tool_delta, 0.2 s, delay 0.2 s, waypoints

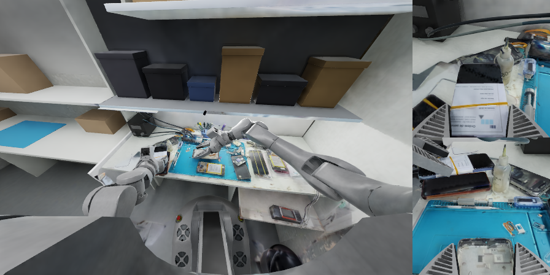R -60 556 486, -78 62 6, 8 -1 100, 73. L -274 527 414, -18 61 77, 98 5 19, 74. Base. Camera 590, 0 66 75, 100 1 0

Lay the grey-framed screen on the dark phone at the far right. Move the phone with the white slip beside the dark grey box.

R507503489500500500489 L503491503500500500489 B500500500
